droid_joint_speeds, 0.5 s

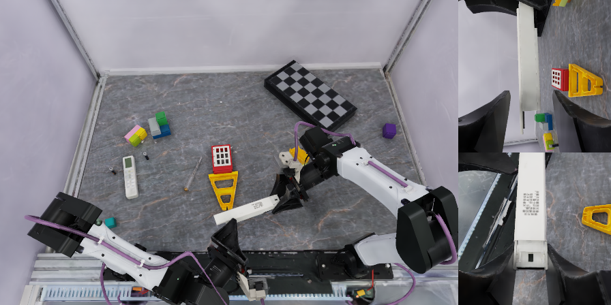R joints 26 79 51 -57 -71 -72, 131 -75 158, -38 86 -33, 92 33 -20, 29. L joints -114 74 28 16 -73 52, 59 24 174, 77 -62 -15, -22 -3 -98, 45. Camera -164 13 955, 49 3 -87, 0 -100 -3

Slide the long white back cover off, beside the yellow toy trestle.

[-0.27, 0.06, -0.21, 0.04, 0.09, -0.37, 0.88, 0.22, -0.13, 0.15, -0.44, 0.51, -0.47, 0.45]
